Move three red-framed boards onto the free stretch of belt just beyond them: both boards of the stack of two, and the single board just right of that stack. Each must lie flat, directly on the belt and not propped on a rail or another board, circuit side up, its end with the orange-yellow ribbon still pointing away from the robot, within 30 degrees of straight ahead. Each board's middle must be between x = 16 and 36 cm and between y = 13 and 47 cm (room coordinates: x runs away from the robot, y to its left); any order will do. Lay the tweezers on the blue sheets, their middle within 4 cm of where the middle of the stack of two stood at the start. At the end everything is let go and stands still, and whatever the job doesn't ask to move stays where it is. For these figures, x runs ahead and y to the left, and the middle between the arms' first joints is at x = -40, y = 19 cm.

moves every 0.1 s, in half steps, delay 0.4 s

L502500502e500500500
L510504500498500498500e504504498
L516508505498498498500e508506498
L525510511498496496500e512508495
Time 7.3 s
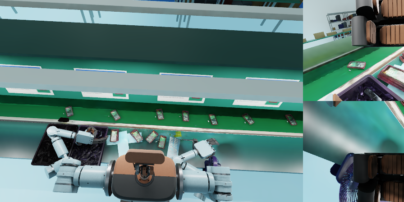C556 R601804348503600498400503501145e594798290 L393800379504534594600498496147e361788315

L531510515498494494500e514510495
L535512520496492494500e516510495
L541514524496490494500e516510495
L547514526496490492500e520512493
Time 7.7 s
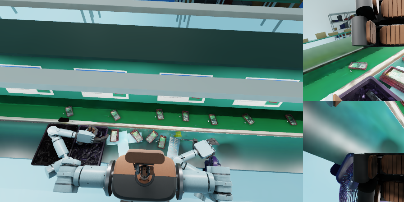C556 R601804348503600498400503501145e594798290 L394801382501534594600497500146e362788315

L551514528496490490500e522512493
L557514527496488490500e524514491
L561514527493486488500e526514489
L565512529493484488500e528514491
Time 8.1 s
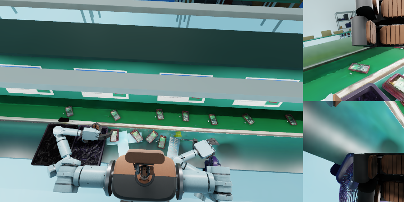C556 R601804348503600498400503501145e594798290 L402803389494537593599492509146e365790314

L569510529493484486500e530514491
L573508527493484484500e530512491
L575508525491484484500e529512489
L577506520491484484500e531512489
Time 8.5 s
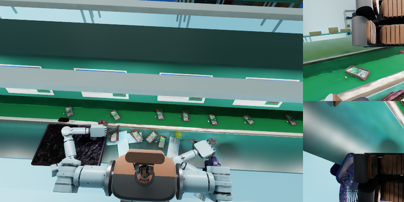C556 R601804348503600498400503501145e594798290 L413805398485540590596485523146e370792313

L579502518489482482500e531512487
L579498514489480480500e531510487
L579498510489482480500e531510487
L578496506489482480500e533508488
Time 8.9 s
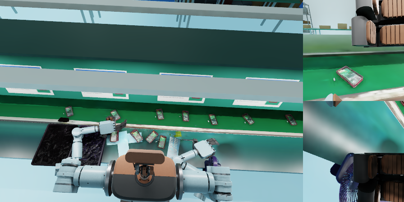C556 R601804348503600498400503501145e594798290 L428807405476547585589477538146e376795311

L578494500487482479500e533508486
L578490494485482479500e531506489
L576488492485482479500e531506489
L572486489487484477500e531504489
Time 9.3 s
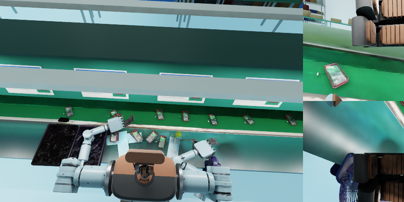C556 R601804348503600498400503501145e594798290 L442807410469557576577469555146e382797308

L569486481485484477500e531504487
L565486477483484479500e531504487
L563484475483484479500e529502489
L559484471483484479500e528502489
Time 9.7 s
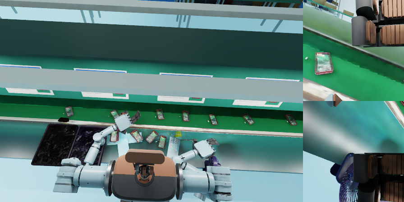C556 R601804348503600498400503501145e594798290 L457806409468570564562464570146e389798306

L555482467483486479500e526502489
L552484464483488479500e526500489
L546484464485488481500e524500489
L544486460483488481500e522500491
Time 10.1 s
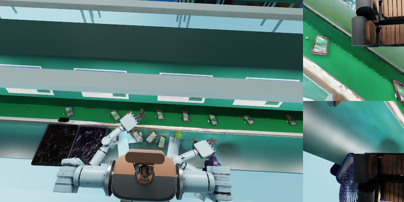C556 R601804348503600498400503501145e594798290 L468804406471582549545466583146e395799304

L536486462485488485500e516498497
L536486460485492485500e518498495
L532488460485492485500e520498493
L530488463485492485500e518498493
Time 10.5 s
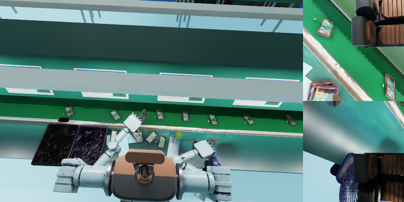C556 R601804348503600498400503501145e594798290 L476802399478591535530472591146e400799302

L526488465487494489500e518498495
L523488469489496488500e514498495
L521488471489496488500e512498495
L517492473492496492500e512498495
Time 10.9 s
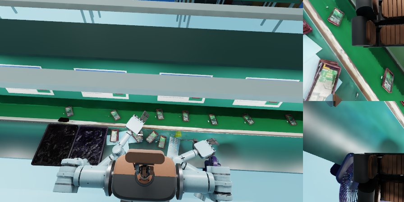C556 R601804348503600498400503501145e594798290 L481800392484596523519480596146e403798301

L517492477494498492500e510500496
L513492483496500494500e506500498
L512492489e504500498
L510492494e504500498
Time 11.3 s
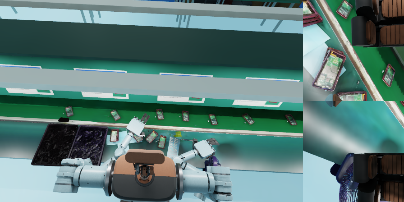C556 R601804348503600498400503501145e594798290 L484800386489598515513487598146e405798300

L508494494
L508494494
L508494496
L508494496
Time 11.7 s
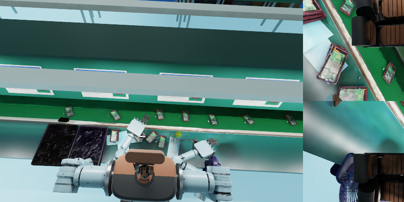C556 R601804348503600498400503501145e594798290 L485799385490599513512488599146e406798300

L504496496
L504498498
hold
hold
hold
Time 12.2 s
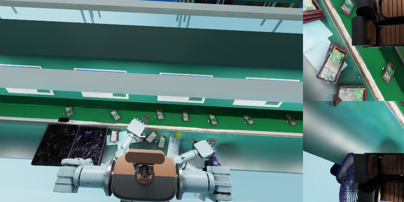C556 R601804348503600498400503501145e594798290 L485798385491599513512488599146e406798300

L500506500498498500500e504500498
L500526504490490500500e514498501
L500548506482482501500e526494505
L500564506478476503500e536492506
L498572502476470505500e546488508
L496570496476464507500e555482509
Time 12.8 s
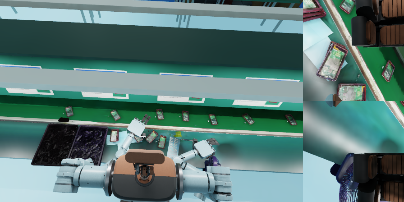C556 R601804348503600498400503501145e594798290 L486801385491599509509492599146e408797300

L492562490478460509500e559478511
L487550485484458509500e558474509
L485534479490458508500e558472507
L483518477496460510500e554470507
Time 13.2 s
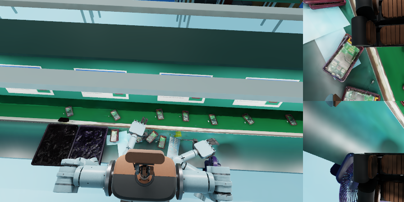C556 R601804348503600498400503501145e594798290 L484817385489599488485510598146e417795301

L481502479502462510500e550470506
L483490481506468508500e544472504
L485484483508474508500e534476502
L489484486508482506500e526482501
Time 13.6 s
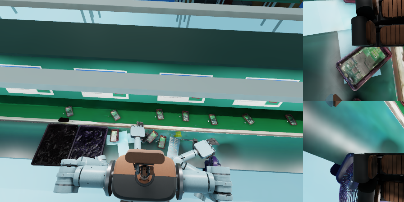C556 R601804348503600498400503501145e594798290 L480825380489596476452516586146e429789303

L496488492504490504500e514490501
L498496498e506496502
hold
hold
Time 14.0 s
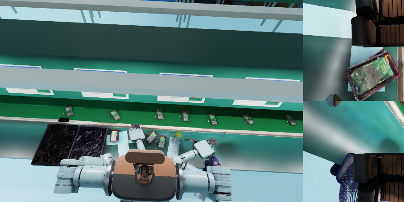C556 R601804348503600498400503501145e594798290 L477823376488597479435509575146e437784304

hold
hold
L498502504500500500481
L496506506500500500481
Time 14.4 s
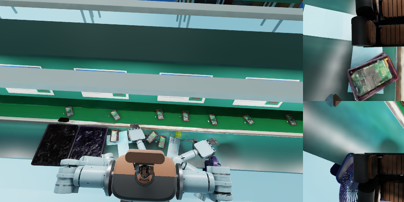C556 R601804348503600498400503501145e594798290 L476822376487597479433507574146e438783304

L494508506
L494506506
L496504504
L498504502
L500506502
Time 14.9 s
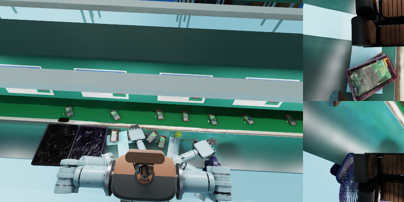C556 R601804348503600498400503501145e594798290 L476823377488597480433507574125e438783304

L500508500
L500506500
L500506500
L500506500
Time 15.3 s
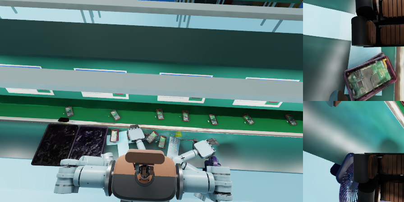C556 R601804348503600498400503501145e594798290 L475824378488597480433507574125e438784305

L500504500
L500504500
L500504500
L500504500
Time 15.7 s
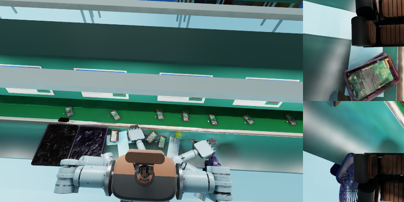C556 R601804348503600498400503501145e594798290 L475825378488597480433507574125e438784305

L500504500
L500506500
L500506500
hold
